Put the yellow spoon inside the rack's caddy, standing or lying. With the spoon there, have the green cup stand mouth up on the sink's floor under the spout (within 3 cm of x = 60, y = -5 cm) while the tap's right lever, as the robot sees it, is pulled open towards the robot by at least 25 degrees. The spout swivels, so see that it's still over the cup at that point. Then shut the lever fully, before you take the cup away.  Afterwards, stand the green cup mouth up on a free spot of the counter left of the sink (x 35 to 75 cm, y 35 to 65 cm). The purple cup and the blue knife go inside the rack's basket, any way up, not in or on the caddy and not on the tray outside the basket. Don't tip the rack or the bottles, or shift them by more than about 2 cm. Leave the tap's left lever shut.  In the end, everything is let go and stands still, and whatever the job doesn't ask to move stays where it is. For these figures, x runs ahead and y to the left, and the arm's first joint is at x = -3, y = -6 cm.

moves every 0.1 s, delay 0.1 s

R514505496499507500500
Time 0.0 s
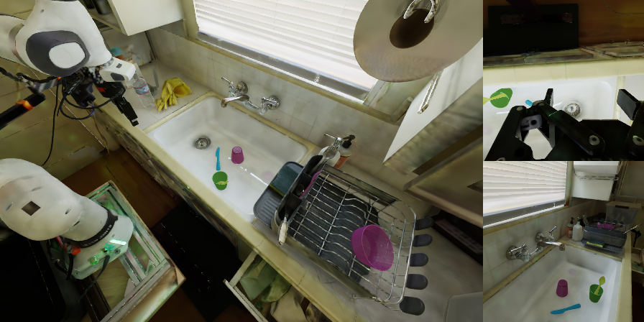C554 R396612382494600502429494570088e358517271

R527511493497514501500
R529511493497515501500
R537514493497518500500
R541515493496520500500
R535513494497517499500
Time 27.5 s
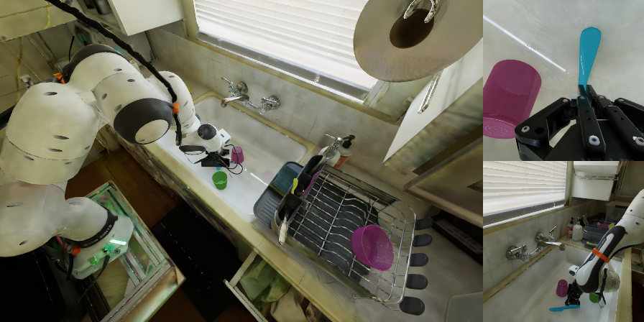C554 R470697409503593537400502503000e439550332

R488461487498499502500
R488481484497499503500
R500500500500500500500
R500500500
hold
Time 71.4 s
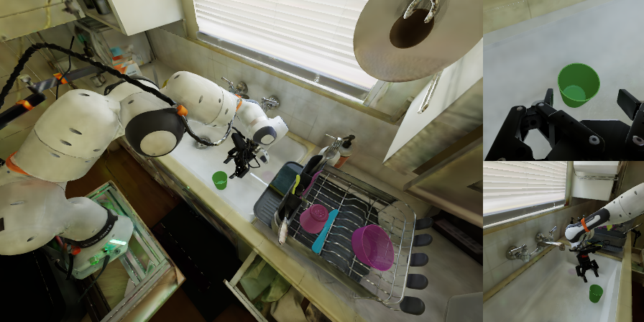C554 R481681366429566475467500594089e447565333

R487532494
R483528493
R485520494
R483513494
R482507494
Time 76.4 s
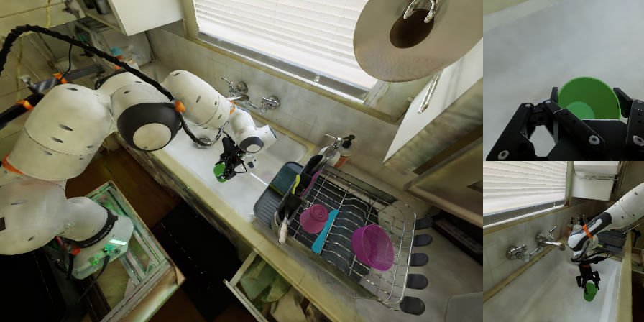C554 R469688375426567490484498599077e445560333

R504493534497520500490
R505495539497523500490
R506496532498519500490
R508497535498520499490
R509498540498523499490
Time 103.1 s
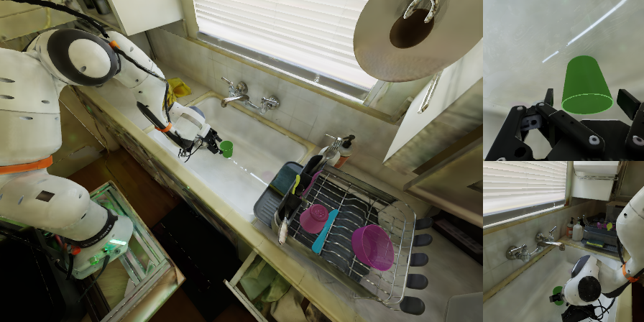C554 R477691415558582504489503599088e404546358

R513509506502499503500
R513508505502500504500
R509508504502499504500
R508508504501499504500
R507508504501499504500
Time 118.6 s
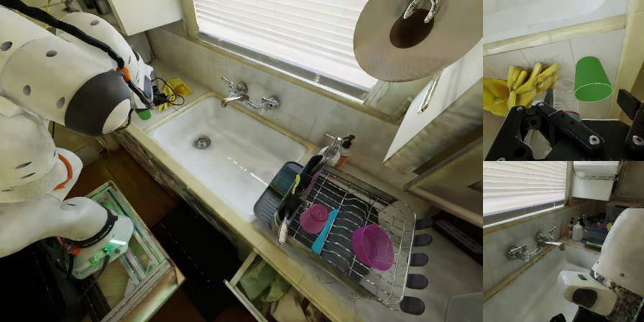C554 R381635441468583546418500443089e430531314

hold
hold
hold
hold
hold
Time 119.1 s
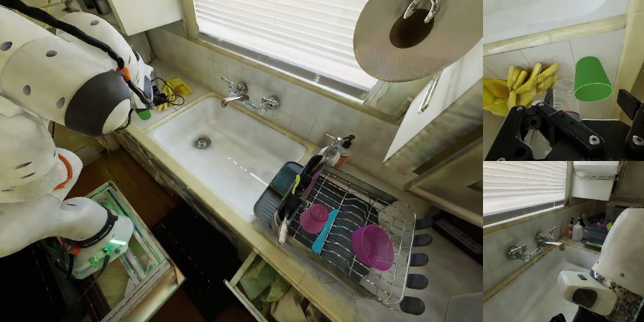C554 R381635441468583546418500443089e430531314

done
